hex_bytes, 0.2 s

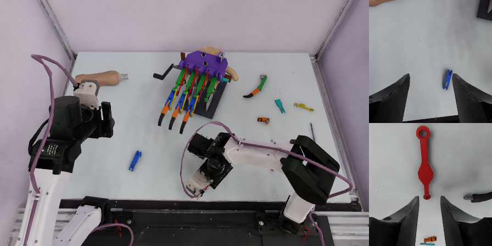R 109 928 354, -3 100 1, -74 -3 67, 30. L -259 691 419, 11 55 83, 99 -1 -12, 62. Camera 958, -1 86 51, 100 1 0

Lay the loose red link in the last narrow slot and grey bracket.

7FF7F082F81480A7EEA48800800800800800800462
